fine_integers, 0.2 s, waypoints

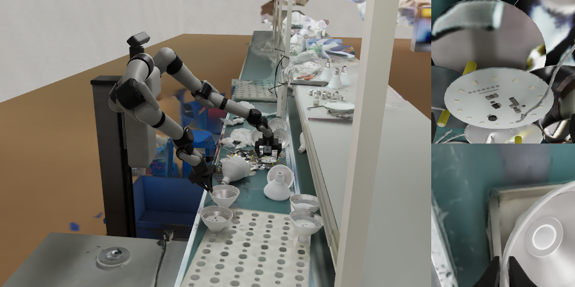R 307 -223 123, 35 12 -93, 93 -18 33, 6. L 544 354 43, 5 20 -98, -100 5 -4, 89. Camera 482 -1755 879, -9 93 -34, 100 10 0
30732,-22305,12344,22486,19135,5249,617,54383,35427,4345,-20460,21438,1622,8902

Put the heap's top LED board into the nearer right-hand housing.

30730,-22316,12338,22484,19128,5237,0,54664,35389,3772,-20475,21390,1433,8982
